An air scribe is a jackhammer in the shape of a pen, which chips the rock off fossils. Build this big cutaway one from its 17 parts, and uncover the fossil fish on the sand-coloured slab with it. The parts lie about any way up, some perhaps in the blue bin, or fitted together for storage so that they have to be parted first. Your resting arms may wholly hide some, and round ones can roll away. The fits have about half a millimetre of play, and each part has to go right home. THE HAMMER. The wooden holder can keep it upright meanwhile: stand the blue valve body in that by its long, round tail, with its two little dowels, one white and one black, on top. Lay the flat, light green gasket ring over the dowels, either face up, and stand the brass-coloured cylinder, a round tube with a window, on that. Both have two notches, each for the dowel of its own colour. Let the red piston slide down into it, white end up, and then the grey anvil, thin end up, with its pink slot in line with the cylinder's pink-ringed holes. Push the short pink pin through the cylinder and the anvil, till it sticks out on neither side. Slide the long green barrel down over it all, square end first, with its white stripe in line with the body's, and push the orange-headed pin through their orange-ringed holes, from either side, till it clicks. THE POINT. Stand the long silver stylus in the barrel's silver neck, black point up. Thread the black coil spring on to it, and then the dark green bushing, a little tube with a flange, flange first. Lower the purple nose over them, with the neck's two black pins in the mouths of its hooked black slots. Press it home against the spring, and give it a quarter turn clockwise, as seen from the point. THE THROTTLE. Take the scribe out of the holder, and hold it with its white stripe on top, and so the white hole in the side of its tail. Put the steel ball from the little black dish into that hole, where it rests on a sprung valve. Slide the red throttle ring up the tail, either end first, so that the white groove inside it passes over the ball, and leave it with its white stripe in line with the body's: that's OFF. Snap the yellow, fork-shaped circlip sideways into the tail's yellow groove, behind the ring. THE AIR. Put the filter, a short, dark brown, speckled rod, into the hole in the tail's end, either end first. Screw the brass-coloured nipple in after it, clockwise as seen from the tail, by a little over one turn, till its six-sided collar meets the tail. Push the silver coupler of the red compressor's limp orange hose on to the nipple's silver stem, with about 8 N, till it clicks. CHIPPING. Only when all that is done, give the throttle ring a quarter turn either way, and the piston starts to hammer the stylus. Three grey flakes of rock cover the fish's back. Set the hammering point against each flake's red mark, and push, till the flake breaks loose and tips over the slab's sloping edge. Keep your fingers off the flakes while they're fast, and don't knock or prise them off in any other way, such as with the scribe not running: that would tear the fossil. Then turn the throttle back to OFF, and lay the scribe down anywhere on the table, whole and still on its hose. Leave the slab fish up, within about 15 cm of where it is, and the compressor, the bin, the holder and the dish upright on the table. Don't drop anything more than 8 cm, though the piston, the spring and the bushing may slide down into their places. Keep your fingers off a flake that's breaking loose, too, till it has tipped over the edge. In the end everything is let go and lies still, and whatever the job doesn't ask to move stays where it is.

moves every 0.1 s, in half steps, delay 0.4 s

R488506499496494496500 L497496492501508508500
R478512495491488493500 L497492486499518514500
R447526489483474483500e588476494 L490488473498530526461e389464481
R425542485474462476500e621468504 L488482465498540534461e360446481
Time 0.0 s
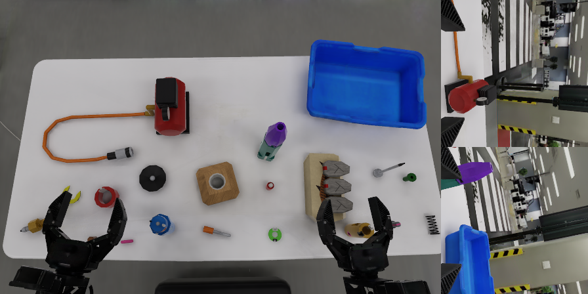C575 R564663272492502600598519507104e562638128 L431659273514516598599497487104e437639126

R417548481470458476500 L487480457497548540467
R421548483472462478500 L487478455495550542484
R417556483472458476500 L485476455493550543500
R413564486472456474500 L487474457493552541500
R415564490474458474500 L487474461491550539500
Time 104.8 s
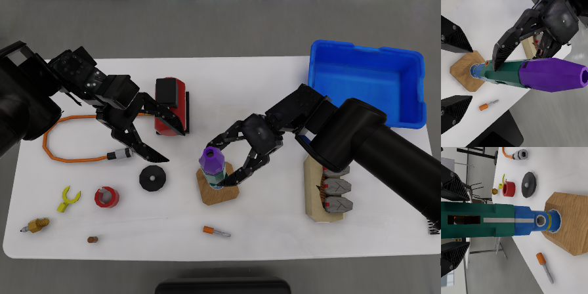C575 R490664278427551455553500415057e581602239 L472655290562571465452499412059e406586238

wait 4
R506496504 L499510490500500504475
R510492505 L497520480502498506475
R525478514 L495534460503494512481
R536464524 L494542446503492516493
R532462528502502500500 L496536446501496514500
R521452519502502498500 L498536446503496512500
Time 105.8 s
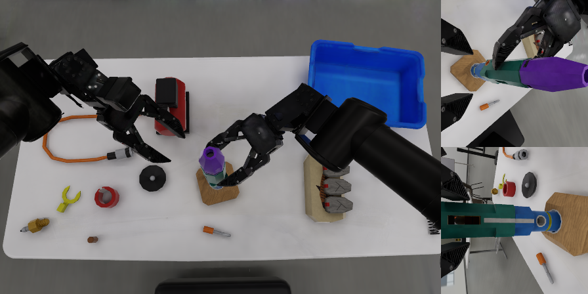C575 R491664278427551455553500415058e581602239 L472656289561572466452499412047e404585237

R515440513502504496500 L500540444505494514500
R513432511504504496500 L502542436503494514500
R504456506 L503524462503498508500
R500452502502502498508e514458501 L503526462503498508500
R500438500502504496508e518444499 L505538456507492512500
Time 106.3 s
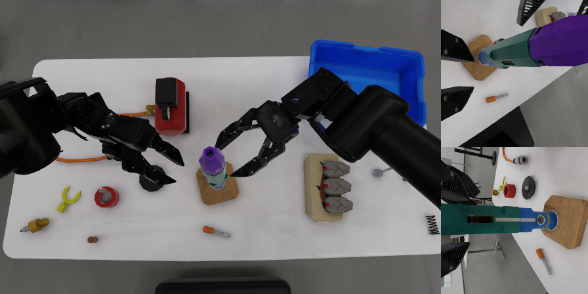C575 R498656282428553455552499415058e584597239 L471667278554580473459497409034e395580231

R502424504506504494506 L508548439505494514500
R502454500 L505528462503498508500
R500464498504500494500 L512530465503496510500
R500464498505502488500 L516544463507492516500
R498452498509502487500 L524550444505494516500
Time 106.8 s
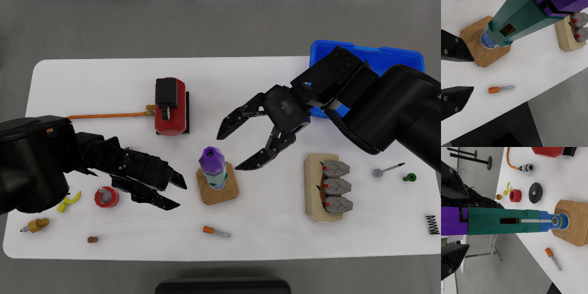C575 R499642284429558459550500413064e589586238 L473676266547586480465497406034e391578228

R500474498505500492500 L514530463501496508500
R500510500506498494500 L514530471501498508500
R498532498505496492500 L517538481505494512500
R496532496503496492500 L524536470503498512500
R496526496502496494500 L519528477501498510500
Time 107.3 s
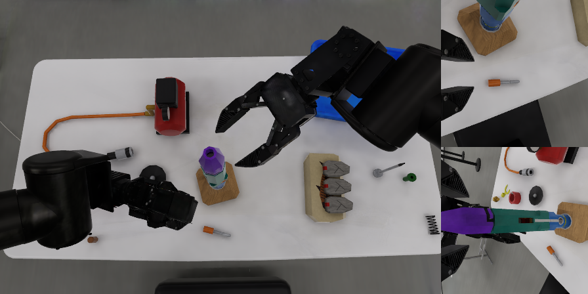C575 R499632283434565463549500413065e591578238 L476686257539591487471498404034e393578230

R500522498502498494500 L515522483500498506500
R500516498 L509516487502498504500
R500514498 L509514489500498504500
R500514498502498498500e494492502 L511514491500498504500
R500516498e494492502 L510514495
